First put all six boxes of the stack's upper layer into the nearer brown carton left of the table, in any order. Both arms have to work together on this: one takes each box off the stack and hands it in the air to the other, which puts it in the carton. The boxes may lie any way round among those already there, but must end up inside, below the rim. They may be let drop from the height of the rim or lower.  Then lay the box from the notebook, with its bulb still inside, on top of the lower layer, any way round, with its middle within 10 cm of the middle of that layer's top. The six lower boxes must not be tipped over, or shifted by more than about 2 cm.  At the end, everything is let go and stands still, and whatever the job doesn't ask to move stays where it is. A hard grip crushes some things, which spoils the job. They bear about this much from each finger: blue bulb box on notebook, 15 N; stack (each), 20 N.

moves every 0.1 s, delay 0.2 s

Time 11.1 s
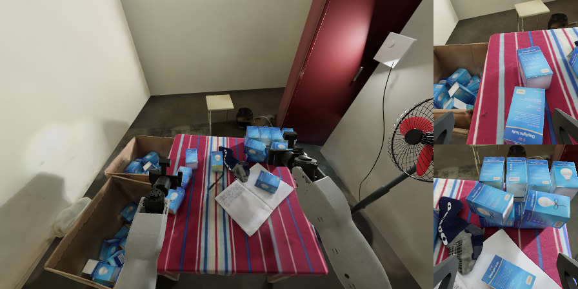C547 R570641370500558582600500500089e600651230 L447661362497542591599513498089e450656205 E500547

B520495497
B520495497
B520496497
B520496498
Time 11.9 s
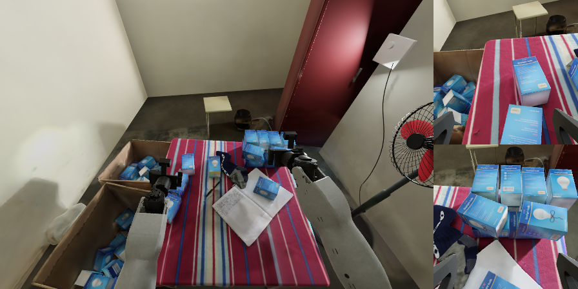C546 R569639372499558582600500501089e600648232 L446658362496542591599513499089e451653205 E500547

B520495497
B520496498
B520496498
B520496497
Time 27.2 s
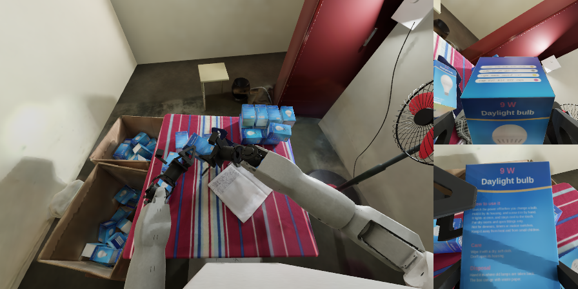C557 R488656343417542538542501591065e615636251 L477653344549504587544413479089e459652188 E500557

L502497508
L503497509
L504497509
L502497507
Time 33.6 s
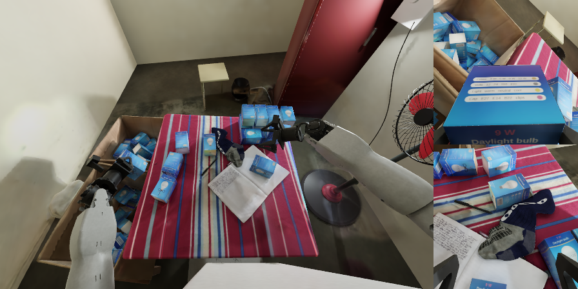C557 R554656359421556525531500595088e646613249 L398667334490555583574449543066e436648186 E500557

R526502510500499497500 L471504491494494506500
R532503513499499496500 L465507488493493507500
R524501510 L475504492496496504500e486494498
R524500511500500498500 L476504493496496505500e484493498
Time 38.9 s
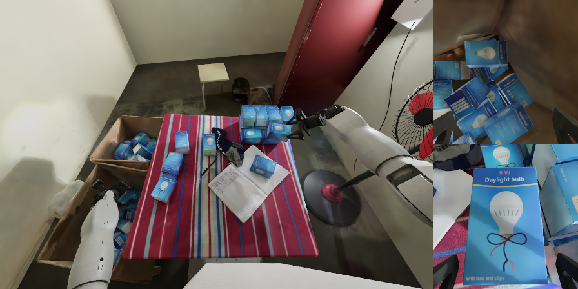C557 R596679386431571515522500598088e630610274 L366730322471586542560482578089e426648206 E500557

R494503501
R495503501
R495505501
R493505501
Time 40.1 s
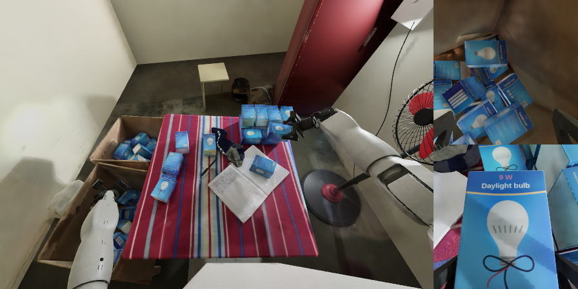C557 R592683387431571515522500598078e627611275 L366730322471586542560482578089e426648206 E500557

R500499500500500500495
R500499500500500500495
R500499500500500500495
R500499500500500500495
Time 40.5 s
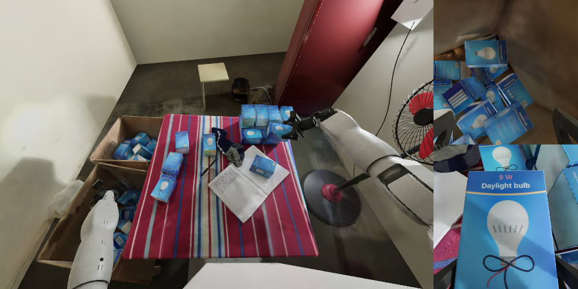C557 R592683387431571515522500598070e627611275 L366730322471586542560482578089e426648206 E500557

R500499500500500500495
hold
hold
hold
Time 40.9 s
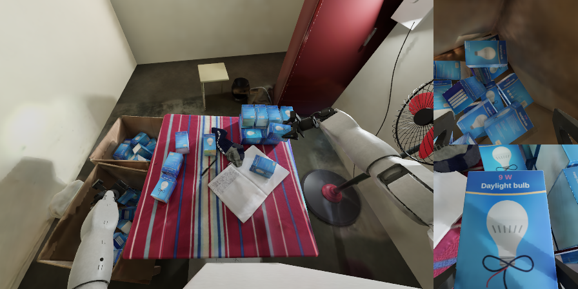C557 R592683387431571515522500598066e627611275 L366730322471586542560482578089e426648206 E500557

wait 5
R500496500500500500495 L501491501501500501500
R500492500500500500508 L502484501503501501500
R498482499 L504467502506502503500
R497474497 L502456499508503505500
R490466494 L503449496509504507500
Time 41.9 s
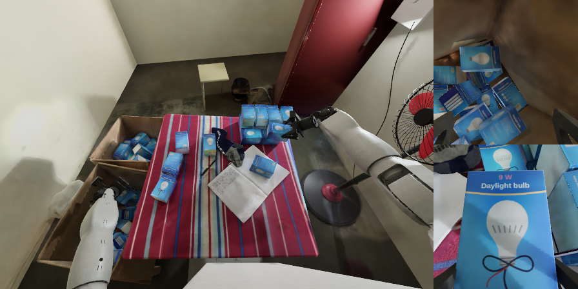C557 R591681387431571515522500598065e628611274 L367722326470582548562479575089e426648203 E500557

R484463491500501501500 L505446497510504507500
R476470489501501503500 L506452498509504506500
R474481487502501503500 L506459499508503504500
R474491485501501503500 L507465500507503504500e506498485
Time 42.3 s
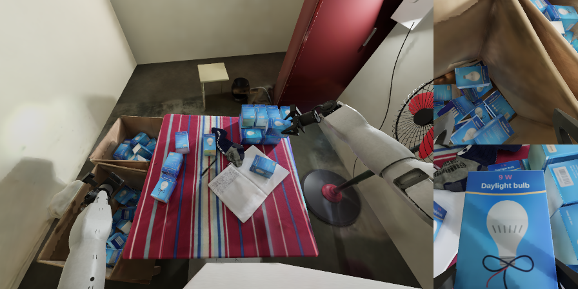C557 R585667385430570516523500597065e634609269 L369701326466572560568475569089e425647193 E500557

R470497481500500503500 L514470499507504501500e509499485
R467497483500501504500 L522474500507505498500
R466495484501502505500 L527480500506505496500
R467496485501502505500 L530484499506505495500
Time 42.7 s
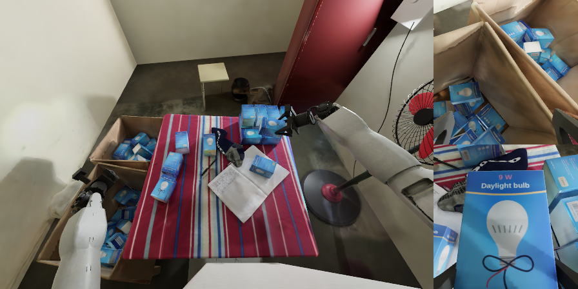C557 R573665379428566518524500597066e637611264 L372687327467564569572469562089e427646187 E500557

R468497483501501504500 L534487499506506493500
R468498483501501504500e495515487 L537488499506507492500
R478497489500501503500e494511491 L523494498504504495500
R477499489500501503500 L524493499504504495500
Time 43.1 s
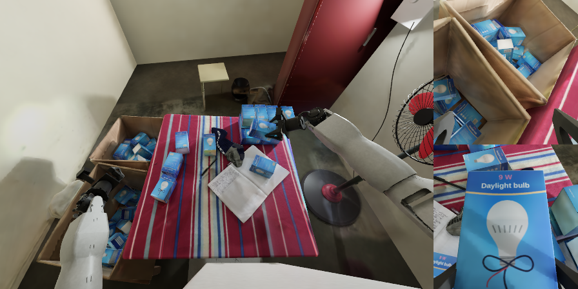C557 R561663374424562522527499596066e637615260 L385681327479560577574458553089e430645182 E500557

R471499487501501503500 L530490500505506493500
R465495485502501505500 L538487500506507492500
R475497488500500504500 L525493499504504495500
R476498487500500503500 L524494499504504495500
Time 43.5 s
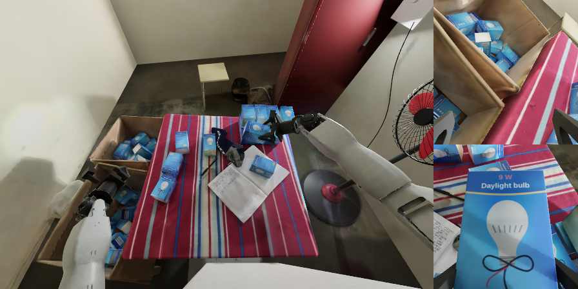C557 R551662370423558525530498596066e635619257 L396676328489555583573448544089e432645179 E500557

R473497488501502503500 L530490500505506494500
R467493486501502505500 L537488500506507492500e515500492
R476496489500501504500 L525492500504504495500e513501496
R475498488500500504500 L524493499504504495500
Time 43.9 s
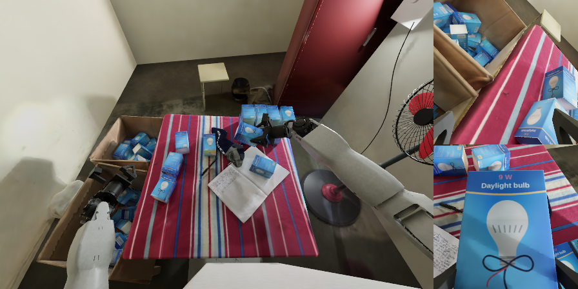C557 R542661366421554528532498595066e633623254 L407672328500550587572440534089e435645176 E500557

R472497487501501504500 L530489500505506494500
R467495485501502504500 L537487500506507492500
R475496488500501503500 L523491500504504495500
R474496488500500504500e487513492 L523492500504504495500
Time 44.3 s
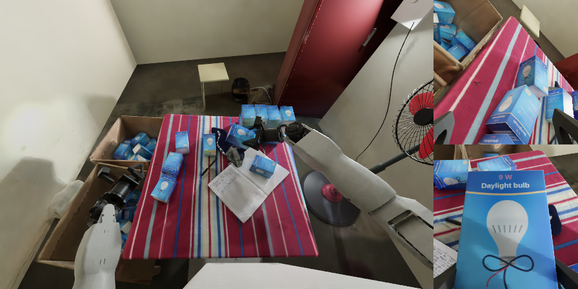C557 R532661362419551530534498594066e630627251 L418668328510543590569432525089e439645174 E500557

R472496488501501504500e485514490 L530489500505505493500
R468495487502502505500 L537488500506507492500
R473497486500500504500 L525491500504505495500
R474498486500500503500 L522492499504504495500e510500498
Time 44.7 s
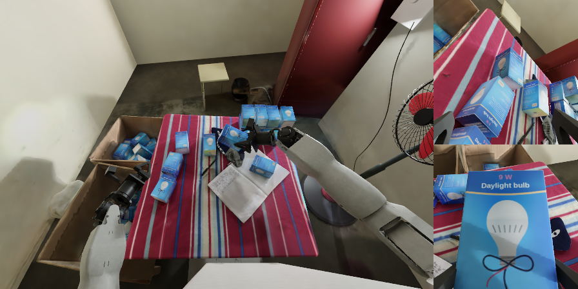C557 R522659359417546533536498593066e625631249 L430664329521535591564425514089e441645173 E500557

R472497488501502503500 L528489500506505494500e513501498
R468494486502502505500 L536486500507506492500
R475495488501500504500 L525492500504504495500
R474496487501500504500 L522492500504504495500
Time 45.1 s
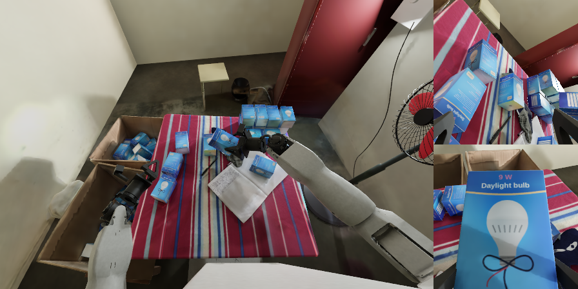C557 R512658354416542535538499592066e621635246 L441660329530526592559419504089e444645172 E500557

R473496488501502503500 L528489500505506494500
R469494487502502504500 L534486501506507493500
R474494488501500504500 L524490501504504495500
R478495490500500503500 L518491501504503496500
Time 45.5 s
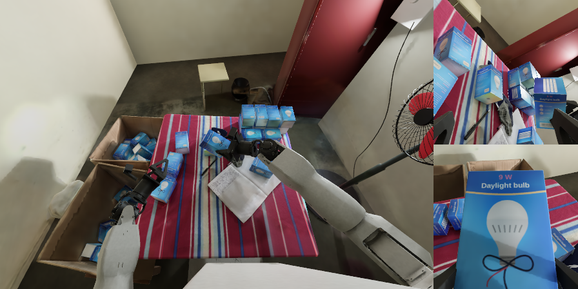C557 R502657350415538537540499592066e615639244 L452656328539518590552415494089e446646171 E500557

R481496492501501503500 L519491501504503495500
R483496494501501503500 L520491501504503495500
R483496493 L518493501503503496500
R486496494501501502500 L513495500502502497500
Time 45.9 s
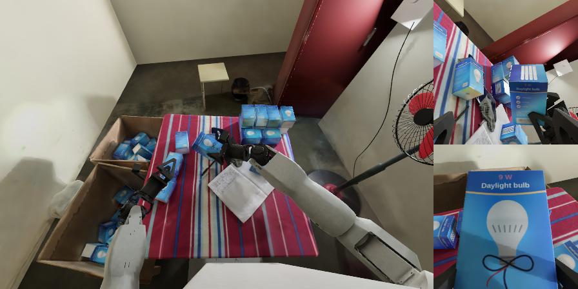C557 R494657347414535538540500591066e611642242 L460654328544511589547412488089e448646171 E500557

R490496495e490505494 L509495501502502498500
R492497495 L508495501502502498500
R491498495 L508495501
R492497497500500502500 L507495502502501498500e506501502
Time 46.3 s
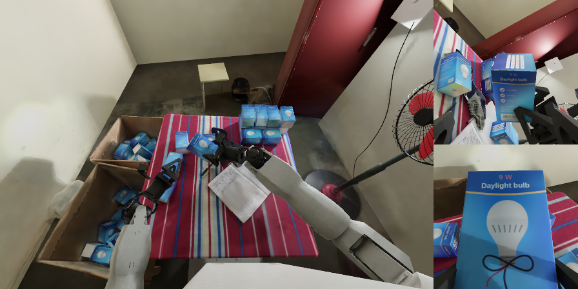C557 R490657344414533539541500591066e608643241 L464652328547508588544411484089e449646171 E500557

R493496498 L508495501502501498500
R493497498 L508495501502501498500
R496497499 L505498501
R498498499 L502499501
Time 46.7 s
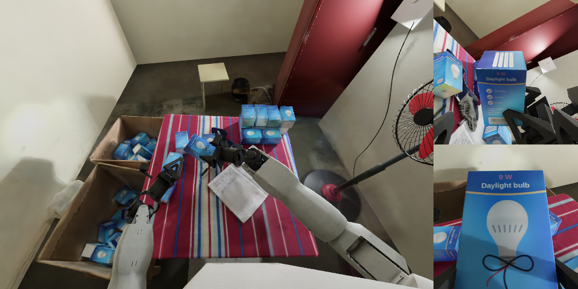C557 R488656343414532539541501591066e606644240 L467650328549505587541411482089e450646172 E500557

R499498499
R499498499
R499498500
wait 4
L504500507
L508502514
L513502525499500499500
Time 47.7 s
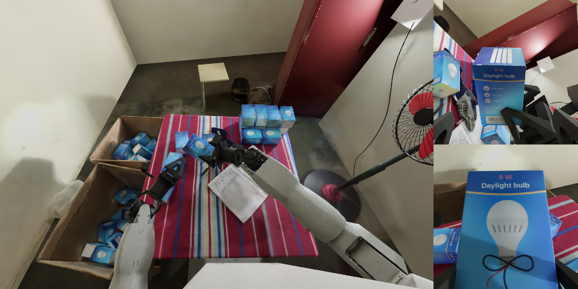C557 R487656343413532539541501591066e605645240 L468650328549504587541411481089e451647174 E500557

L513502528
L511500524
L509499519
L507500516
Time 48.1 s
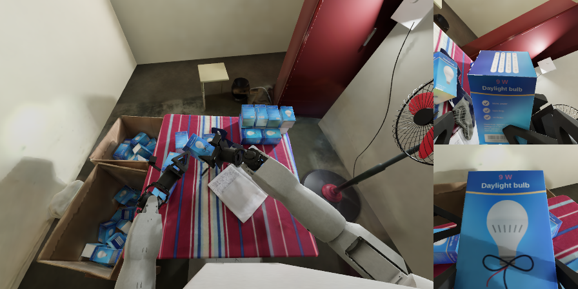C557 R487656343413532539541501591066e605645240 L473651338549504587540410481089e453650181 E500557

L506501514
L505499513
L504499511
L502499506
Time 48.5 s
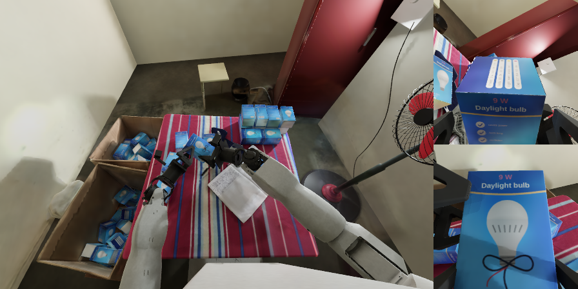C557 R487656343413532539541501591066e605645240 L476652343549504587540410482089e455652186 E500557

L502500505
L502501506
L503501507
L504499507
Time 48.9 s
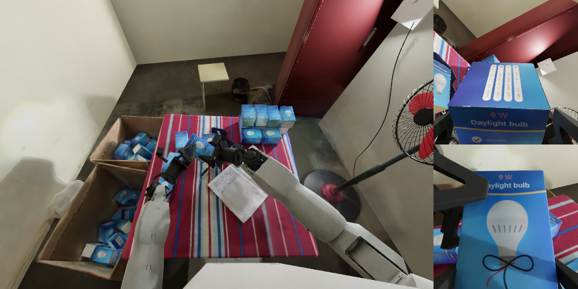C557 R487656343413532539541501591066e605645240 L477652345549504587540410482089e456652189 E500557

L502499505
L501499502500500500495
L499499501500500500495
L499500500500500500495
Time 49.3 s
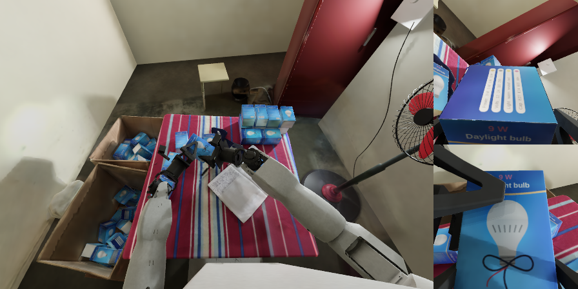C557 R487656343413532539541501591066e605645240 L478652347549504587540410481088e456653191 E500557

L499500500500500500495
L499500500500500500495
L499500500500500500495
L499499500500500500495
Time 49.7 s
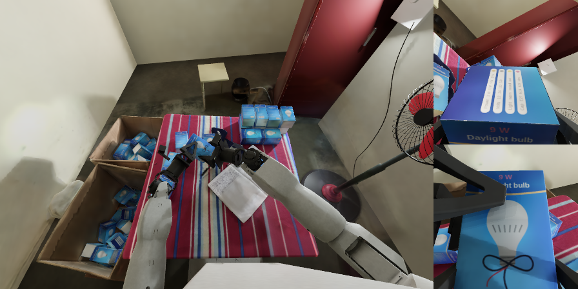C557 R487656343413532539541501591066e605645240 L478652347549504587540410482079e456653191 E500557

L500499500500500500495
L500499500500500500495
L500498500500500500495
L500499500500500500495
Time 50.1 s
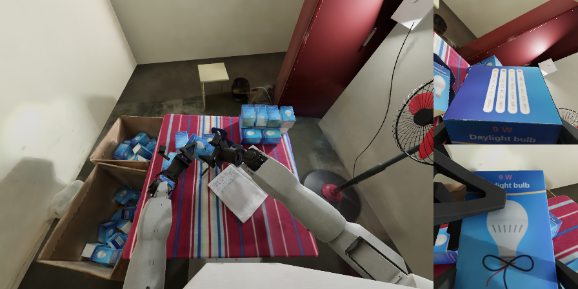C557 R487656343413532539541501591066e605645240 L478653347549504587540410482072e456653191 E500557

L500499500500500500495
L500498500
L500498500
L501498500
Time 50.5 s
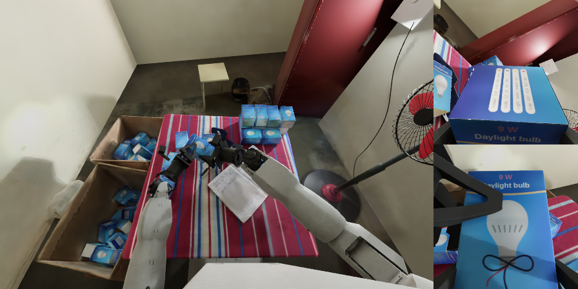C557 R487656343413531539541501591066e605645240 L478653348549505587540410483067e456653191 E500557

L500498500
L500498500
L500498500
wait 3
R500499500500500500524 L500499500500500500495
R500499500500500500524 L500499500500500500495
R500499500500500500515 L500500500500500500495
L500500500500500500508
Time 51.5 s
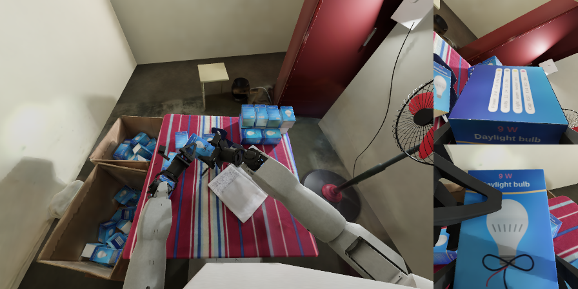C557 R487656343413531539541501591087e605645240 L478653348549504587540410482066e456653191 E500557

hold
hold
hold
R503498499 L496500502
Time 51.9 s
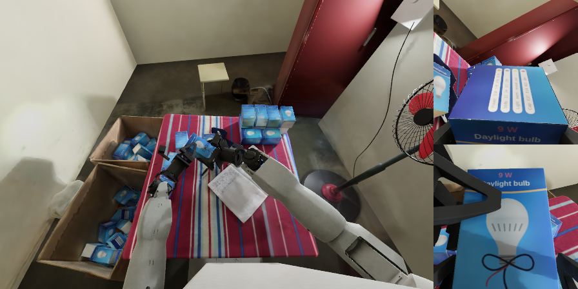C557 R487656343413531539541501591088e606644239 L478653348549504587540410482066e456653192 E500557

R505497498 L491500504
R511496494 L481499508
R517495493 L472499511
R523496493500501499500 L464500505498498503500
R524496493499502499500 L463501497496497505500
R517497494 L475501494497497503500
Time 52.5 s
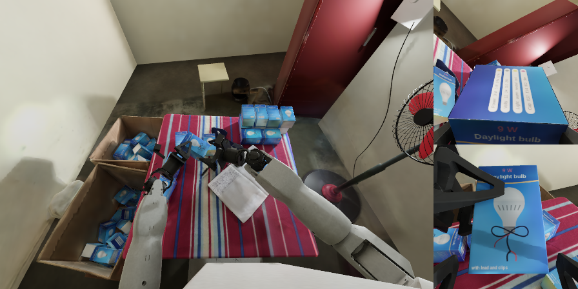C557 R492653341413531540542500591088e609644237 L469653351548505588541410483066e453653194 E500557

R514499497499502499500 L477502488497497503500
R514499501499504499500 L473507481495495505500
R515499502498504499500 L470508476494495506500
R510500501 L480505484496497504500
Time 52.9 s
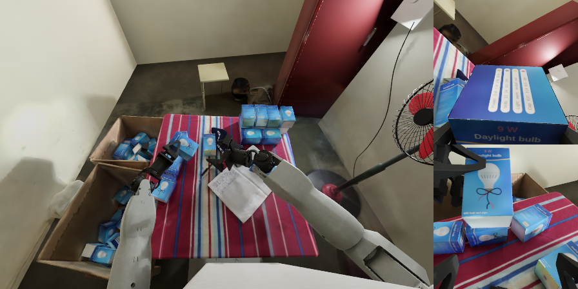C557 R498652341415532543545501589088e614643234 L458653348543511590547412489066e449652192 E500557

R511501505498504499500 L481504485496497504500
R512501509498506499500 L475506482495495505500
R513501510497507498500 L470505478495495506500
R507501505498504499500 L479504484496496504500
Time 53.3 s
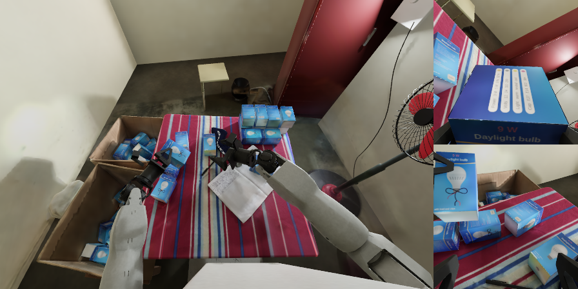C557 R503652343419534547551502586088e615643233 L449656342537520591553415497066e447650185 E500557

R506500507498505499500 L480507483495497504500
R508500510497507499500 L475505481495496505500
R511501512497508499500 L469504478495495506500
R506500507498504500500 L478504484496496505500
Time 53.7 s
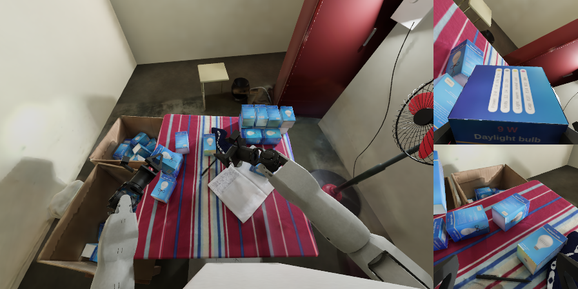C557 R507653347424538553558504581088e614643232 L439658335531527591558418505066e446648179 E500557

R506501507497504499500 L481506484495496504500
R509502510497506498500 L476506481495495505500
R512501513497508498500 L469504478495495506500e488489481
R507501508498505499500 L479505484496497504500e488490485
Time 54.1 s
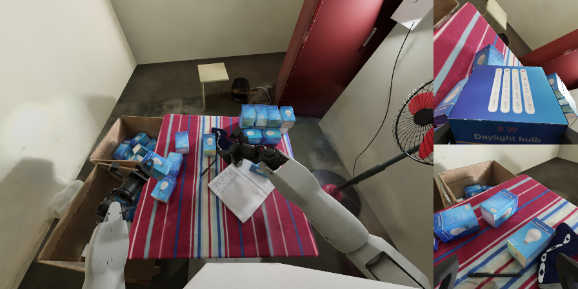C557 R511653351429541557565505576088e612644232 L430659329523534591562423513066e443646174 E500557

R506502507498505499500 L480506483495497505500
R509502510497507499500 L474504481495495505500
R510503511496507499500 L468504478495494506500
R507501508498504500500 L480503485497496504500
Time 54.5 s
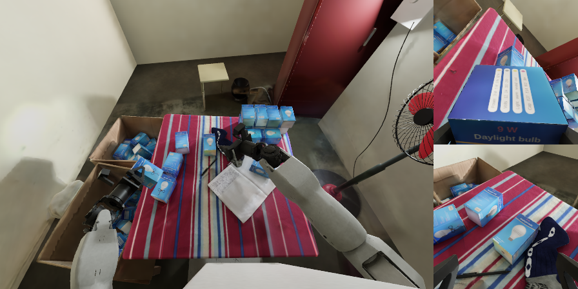C557 R515654355436544562571506570088e610645232 L419662322515542590567429522066e440643168 E500557

R507502508498505499500 L481507483495497504500
R510502511497507498500 L474505481495495506500e491490486
R511502513497508499500 L468504478494494507500
R505500507498504500500 L478504483496496505500
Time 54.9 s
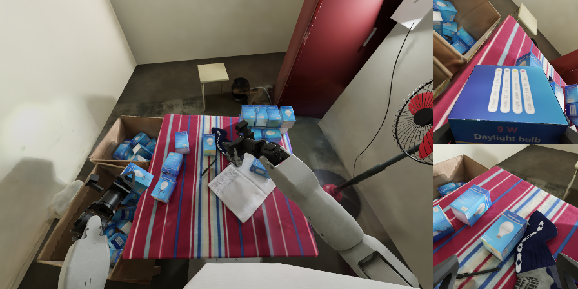C557 R519655359442548566577506563088e607646232 L410664317507547588569434530066e439641165 E500557

R506501507497505499500 L480504484496497504500
R510502511497507498500 L475505482495496505500
R511501514497508499500e494499507 L468505478494495506500
R505501507498504500500e501497507 L477504484496496505500
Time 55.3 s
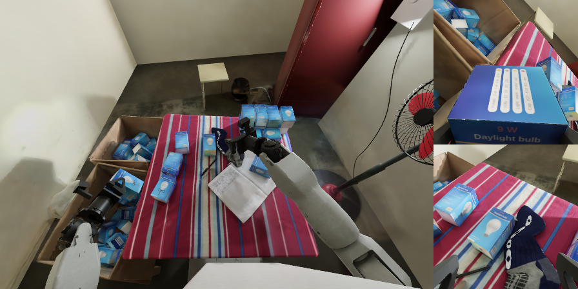C557 R523656363449551570583507555088e604647233 L401665310498552586571441537066e437638161 E500557

R507500509498504499500 L480505484496496504500
R512500513498507498500 L475506481494495505500
R513502514497508498500 L468506477493495507500
R505499508498504500500e499497507 L477504483496497505500
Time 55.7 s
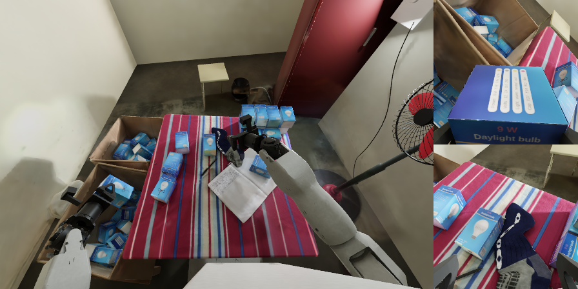C557 R527657367457554572588507548088e602647235 L391667304489556582573448545066e436636158 E500557

R504500508498504500500e501496509 L480505484496497504500
R512500512498507498500 L474505481495495505500
R516502515497509497500 L468506477494494507500
R506500509498504499500 L477503483495496505500e503498497
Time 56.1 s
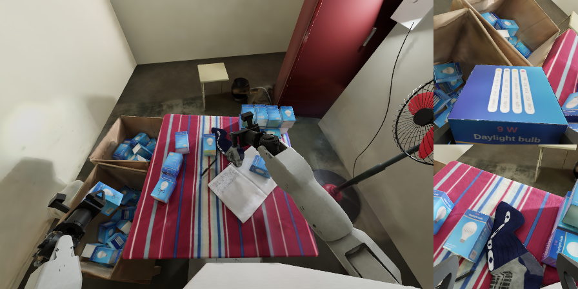C557 R531658371464557574591507540088e600647237 L381669298481560578573456552066e434634155 E500557

R503499508498504500500e501496511 L479506484495496504500e504500499
R508501511497507499500e501495512 L475508482495495504500
R515500516497508497500 L471509479495494505500
R516499518497509498500 L474518481493495504500
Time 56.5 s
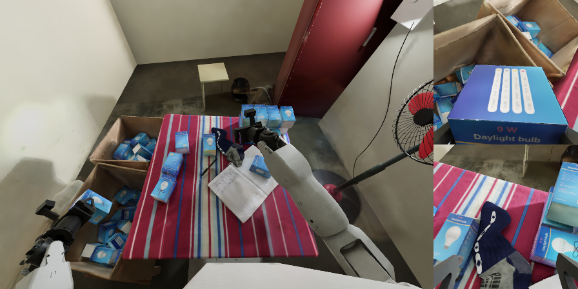C557 R533659375471561574595507531088e597647240 L371671291473564572573466558066e434633154 E500557

R513499517497509499500 L479526485493496502500
R506501512497507499500e496496513 L484524489494496501500e503505507
R505501511497506499500e502493515 L491527494495497499500e504507510
R512499514498506498500 L497531500496498498500
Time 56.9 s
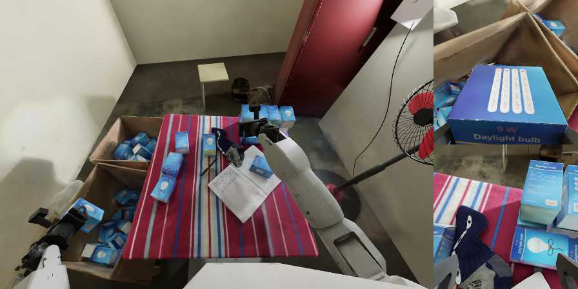C557 R540659381483565574598505518088e594646244 L362681283465569563570474567066e434634155 E500557

R519498517498509498500 L499536501496498497500
R509499510498505499500 L498525499496498498500
R501502508498504500500e504493513 L496522499497498498500
R503504509497505500500e507491515 L496527500496498498500
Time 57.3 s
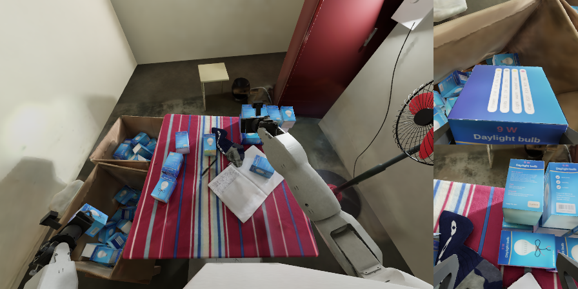C557 R546659386493567574600502508088e593645249 L362694283467574558568476570066e434636158 E500557

R515503515498507498500 L495536499495498497500
R516497514500505498500 L498523500497499498500
R506502511500503499500 L496521500497499499500
R502509510499503499500e502493511 L496527500496498499500
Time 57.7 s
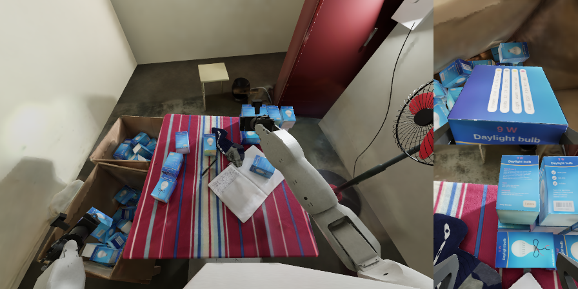C557 R549661390498570572600502501088e593643253 L361706282469579553565477573066e434638163 E500557

R503512512498504499500e502492513 L495534500495498498500
R504508508 L498523501496499498500
R508502509 L496518501497499499500
R504504508 L495517501497498499500
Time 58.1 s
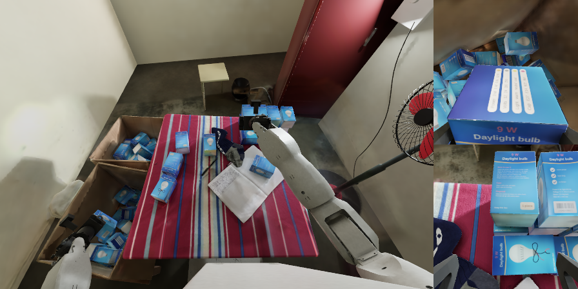C557 R548666393501571570600501498088e593642256 L361717281470582548563479575066e433640167 E500557

R503507506 L495518500497498499500
R502507504e508494506 L498516501e494500507
R502504504e509494506 L498512500498500499500e493499505
R505501505 L496508499
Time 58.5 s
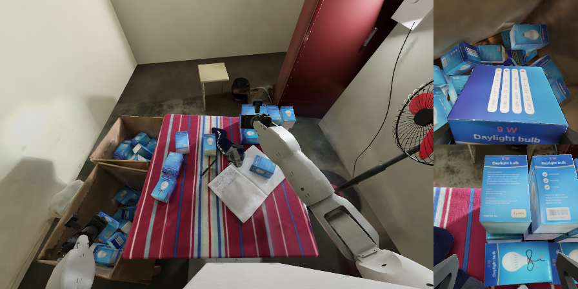C557 R549668395501571571600501498088e593641258 L360724282470584545561481577066e432642171 E500557

R506500505 L497506500499499500500
R503501503 L498505501
R502502503 L498505501499499500500
R501502503e506495505 L499507500498499499500
